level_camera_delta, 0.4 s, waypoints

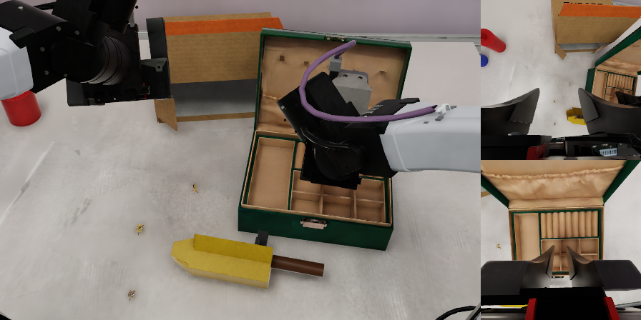R 135 609 539, 11 67 73, 99 1 -15, 26. L -148 488 575, 7 65 75, 99 -12 1, 82. Camera 699, 1 74 67, 100 -1 0

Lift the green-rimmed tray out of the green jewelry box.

R496527503503499501499 L500500500
